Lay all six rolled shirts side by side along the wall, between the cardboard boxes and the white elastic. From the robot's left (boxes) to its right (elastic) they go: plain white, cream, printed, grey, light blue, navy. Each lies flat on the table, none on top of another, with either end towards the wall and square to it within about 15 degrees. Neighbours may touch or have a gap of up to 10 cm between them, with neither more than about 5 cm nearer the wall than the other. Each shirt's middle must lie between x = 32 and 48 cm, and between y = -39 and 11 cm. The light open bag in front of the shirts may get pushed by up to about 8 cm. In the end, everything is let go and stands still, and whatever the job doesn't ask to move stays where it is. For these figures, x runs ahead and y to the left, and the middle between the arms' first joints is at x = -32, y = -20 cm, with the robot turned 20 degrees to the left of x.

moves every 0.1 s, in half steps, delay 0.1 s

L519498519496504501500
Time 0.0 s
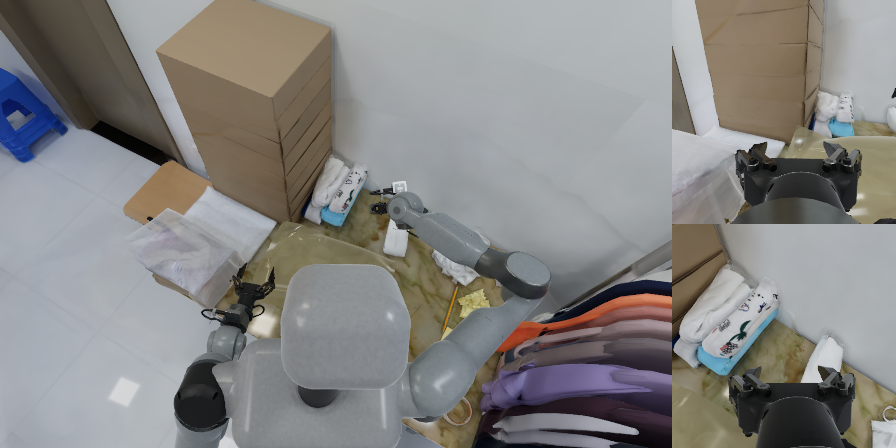C560 R547801444493583555598495519090e614717335 L443798383518527594598498481089e421775225

L539496538492506503500
L553486550492508503500
Re497472507 L555488550490510504500e467540586
Re497466509 L553488552490510504500e463536595
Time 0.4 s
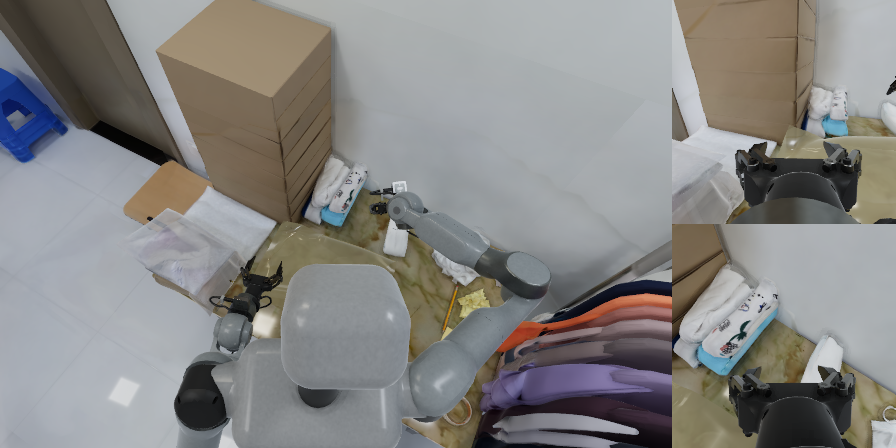C560 R547801443493583555598496518090e614717335 L451797390522534592597498478089e420781235

R502496502 L553490552490510504500
R512508502496508501500 L557490552490510504500
R526524500490516502500 L555490552490508504500
R541534501484522503500e483476519 L553490554490510504500
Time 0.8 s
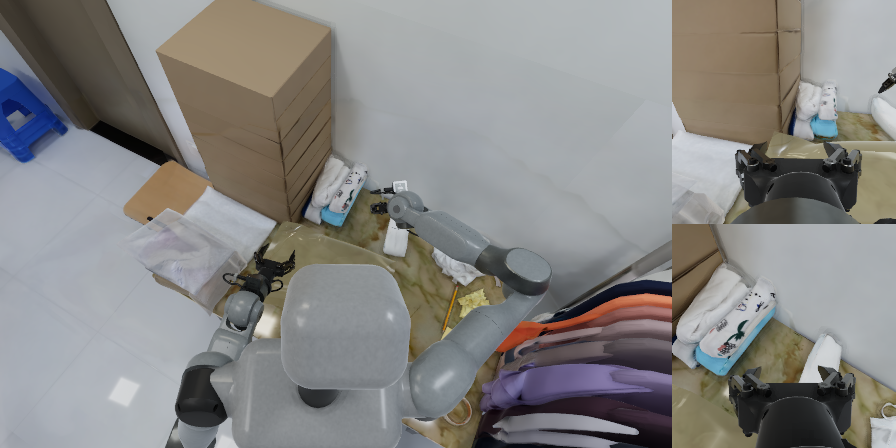C560 R549802443495584554599496515090e613714336 L462796400527541587596497472089e413786256

R547536502482526503500e480470524 L551498552489512510500e369444669
R556534509484528501500 L551498552491510508500
R554534509484528501500 L553498552491510506500
R554536505484528501500 L549502553491510506500e471448632
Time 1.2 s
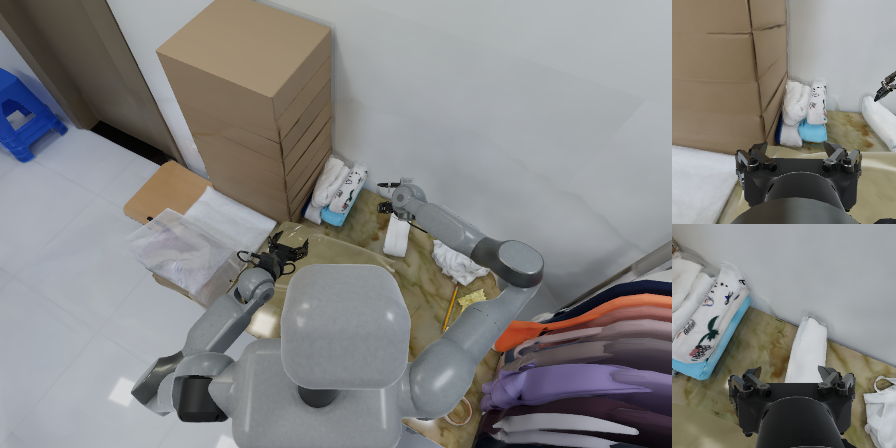C560 R558810443502590543600499498090e609712340 L472795410531549582594497466089e392778287

R551536504484528501500 L544500558491510508500e482446625
R541526505488522502500e475482522 L542504558491508508500
R532518507492516501500e479478520 L542504560491508506500
R524504508498508498500 L544510558490506504500e515454595
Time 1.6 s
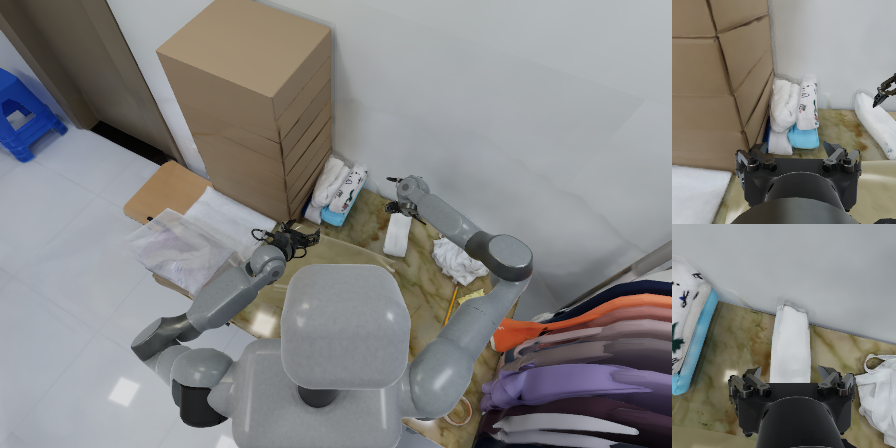C560 R566817443506595532598500482090e605713343 L482795421535555576591498460089e390769310

R513496508 L538510561493504505500e522456588
R509496505 L538514561493504505495
R507496505 L538516561493504505495
R507494505 L536520559493502505494e538462569
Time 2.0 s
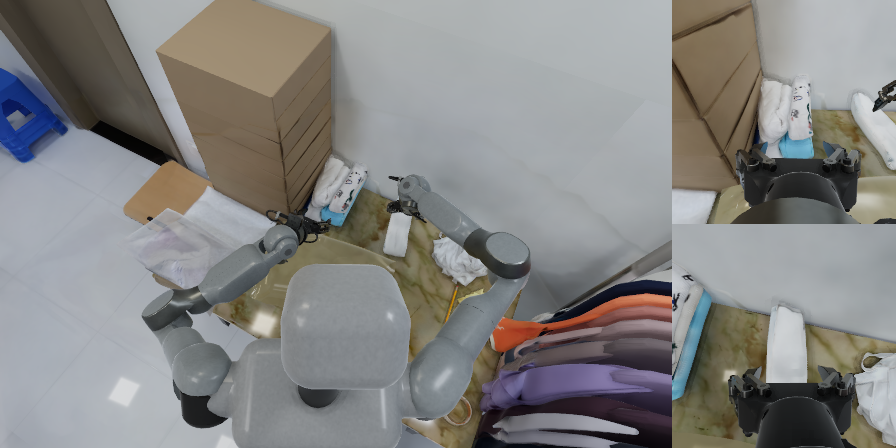C560 R568818443507595531598500480090e604712344 L491797432536560571590497456087e396762327

R505496503 L534520559493502505500e537458567
R503498504e495484505 L532520562493504505495
Re493484505 L530522560493504505500
R504498501 L515516540
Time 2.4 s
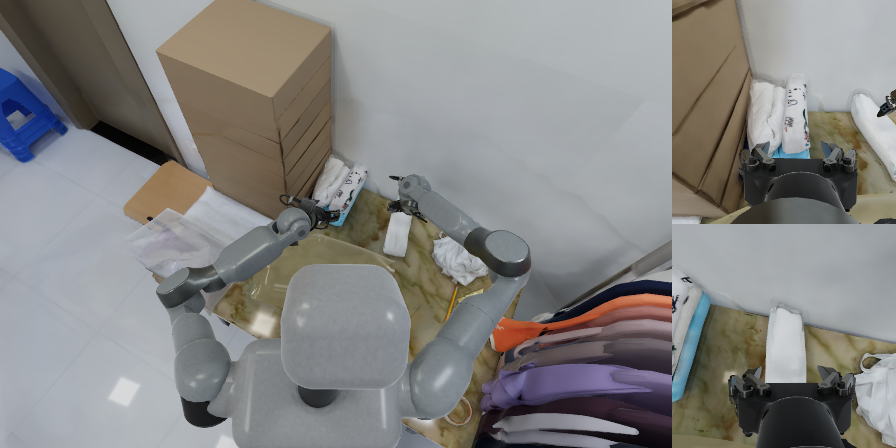C560 R569818444507595531598500479090e604710345 L500800443537565566588497454082e404755339

L511514533496500503500e518460536
L515514532496500503500e519452540
L514508536497502505500
L510510527
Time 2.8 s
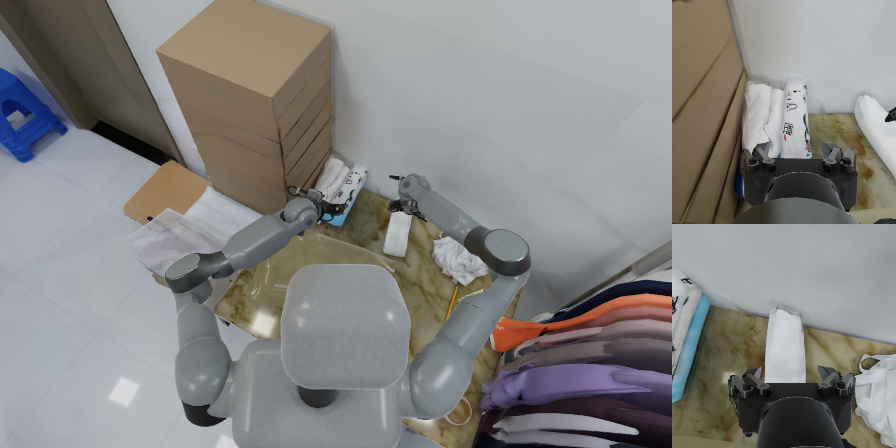C560 R569818444507595532598499479090e604709345 L504803450536568564588497453080e409749346

L506510523498500502495
L507510517498500502495e512462524
L507506515e506452527
L501502518
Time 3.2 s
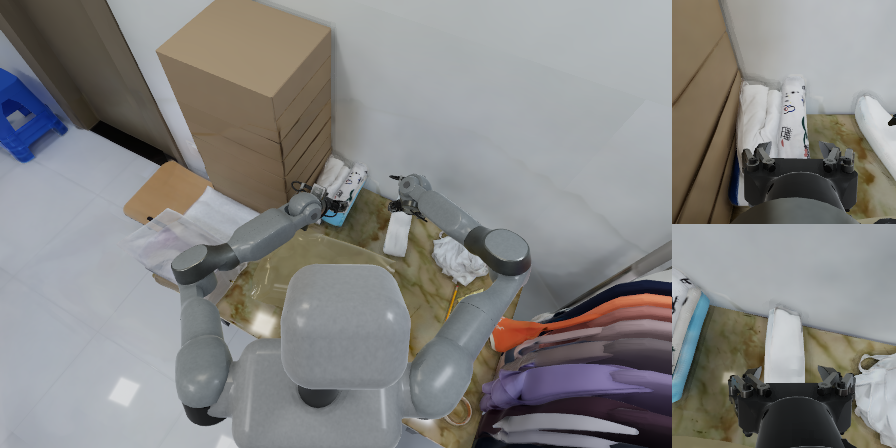C560 R569818444507595531598499479090e604709345 L506804453536569563588497452076e413744350

Re495490505 L505506515498502502500
Re495490505 L508506513e513468518
L504504513e511462518
L497500509
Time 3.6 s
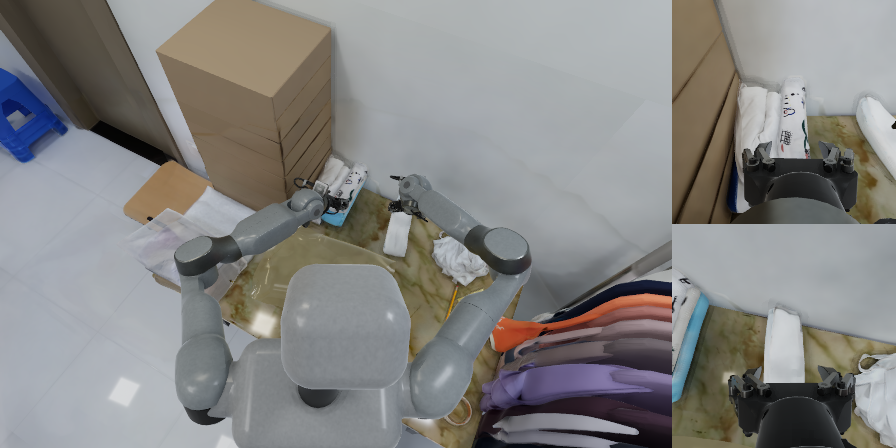C560 R569818444507595531598499479090e603708345 L508805456536570562587497452076e415739354

hold
hold
hold
hold
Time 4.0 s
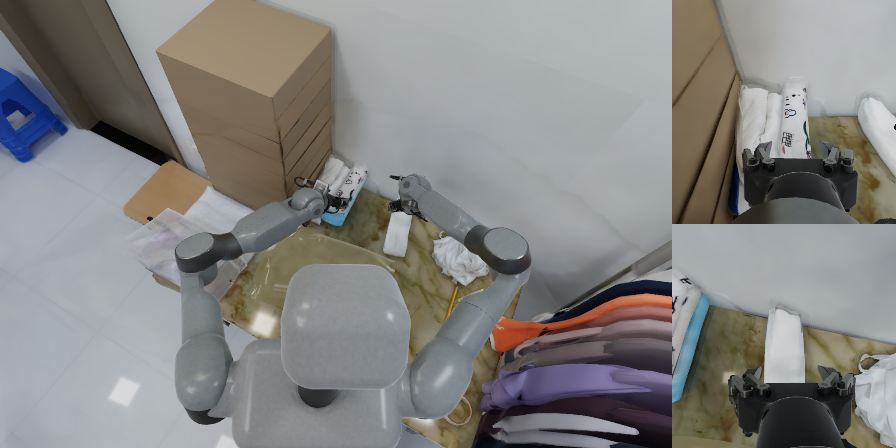C560 R569818444507595531598499479090e603708345 L508805457536570562587498451076e415736355

hold
hold
R499522504 L508520511
R501546508 L513538520
R505560507498502498500 L511548520
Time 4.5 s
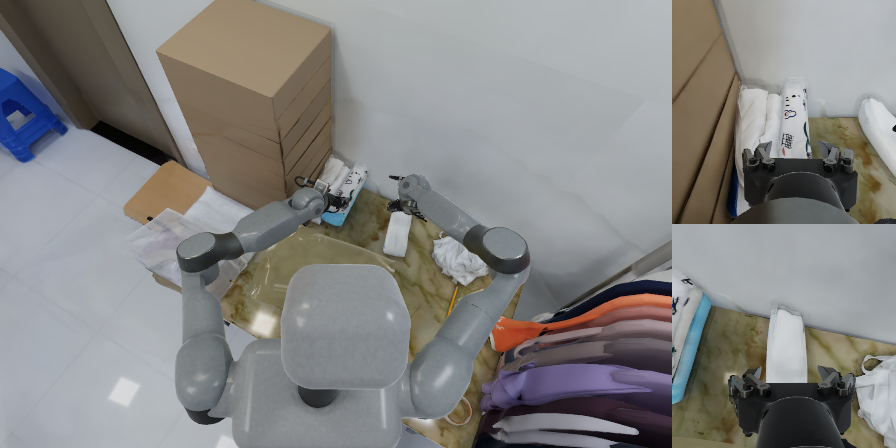C560 R568820445506595532598500479090e602709346 L509807458537569562587497451076e417737355

R507558505 L505548519e534494511
R505552507 L505544519e534492513
R505552507 L505540519
R507550505 L505538517
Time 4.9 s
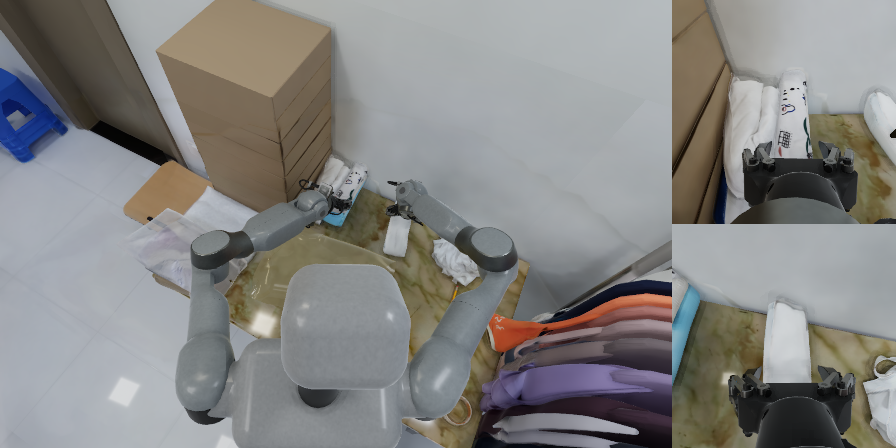C560 R569830447507595531598500479090e598714349 L511815462537570562587497451076e424737357

R505546505 L503540516
R505528503500500498460 L499526508498500502460
R504512499500500498460 L497512505498500502460
R504502499500500500460 L498504502500500500460
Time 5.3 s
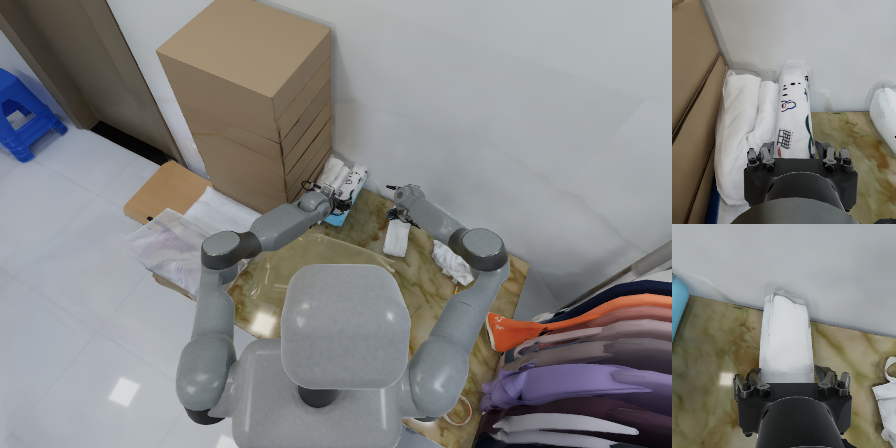C560 R569837447507595531598499479071e596718350 L512821464536570562587497451062e429738357

R504502499500500500460 L500504500500500500460
R504502499500500500460 L500502498500500500460
R504502499500500500460 L500502498500500500460
R507476491 L500478490
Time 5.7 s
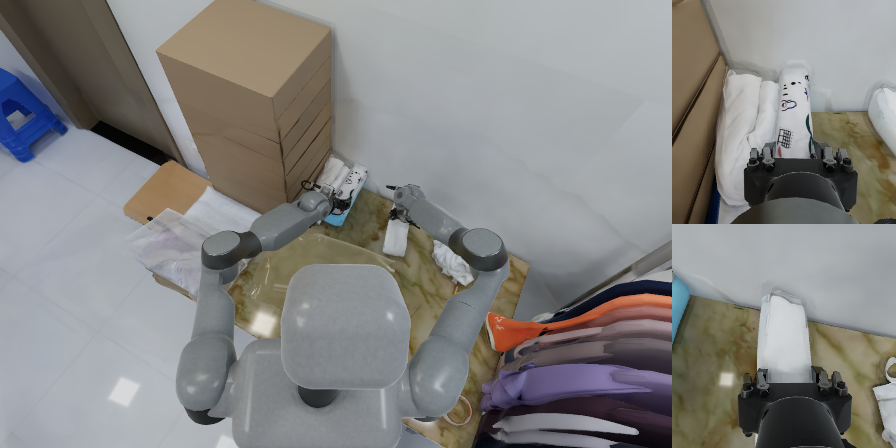C560 R569837448507595531598499479061e596717350 L512821464537570561587497451059e429738357

R511450482 L501456482
R510430488 L507448481
R507428495e524454486 L514452486
R502438498e516460489 L510466488e487472506
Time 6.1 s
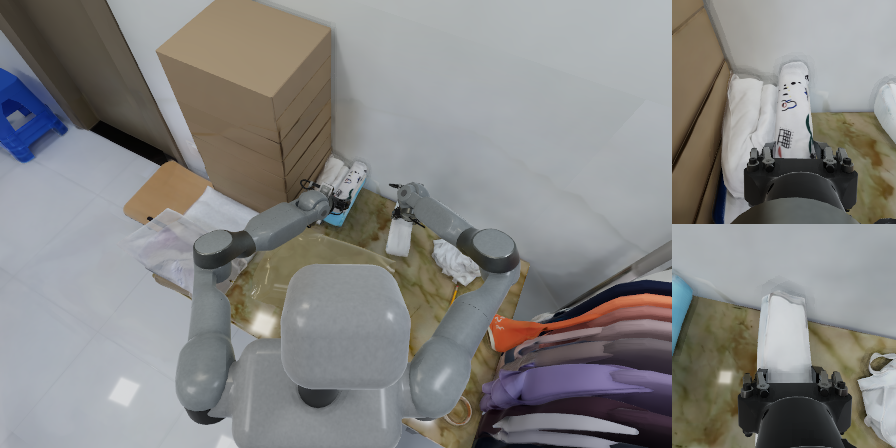C560 R571829444508595530598499479061e600713347 L511815461536571561587498452059e424736357

R504450499 L507472491e489470508
R504468499 L502478498
R504474499 L502488498
R502476498 L502494500
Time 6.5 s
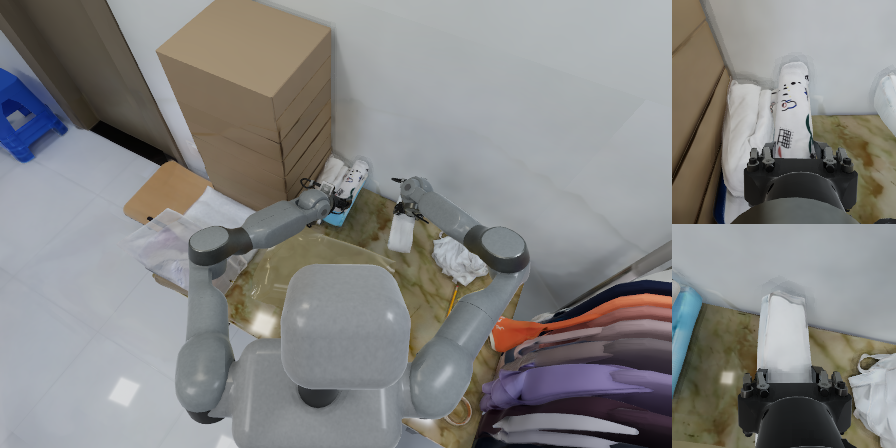C560 R571821444508595531598499479061e603707346 L512812459536570561587497451059e422733358

R500474500 L502494502
R500478500 L500494502e503480508
R500478500 L500494502e503476508
R500480500 L501494504
